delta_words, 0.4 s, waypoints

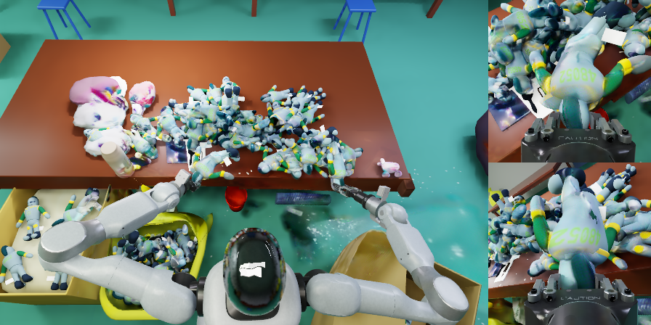R 453 1185 586, -48 51 71, 83 52 19, 49. L -209 1152 599, 23 74 64, 82 20 -53, 45. Camera 1673, 1 86 51, 100 -1 0

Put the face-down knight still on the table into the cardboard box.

R right 177 down 19 near 124 tipaway 1 cw 23 tipright 1 close 42 L away 1 close 45
